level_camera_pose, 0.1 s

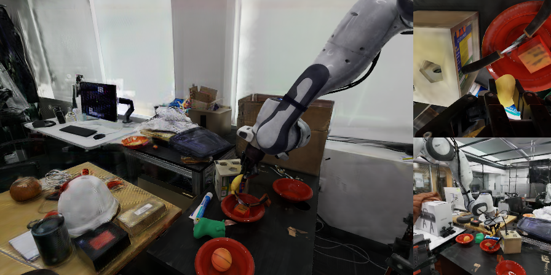R 154 436 710, -22 95 21, 13 24 -96, 24. Camera 604, 0 35 94, 100 -1 0
R538609427478595521513524404024

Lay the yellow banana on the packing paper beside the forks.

R539609427480596519513522403000
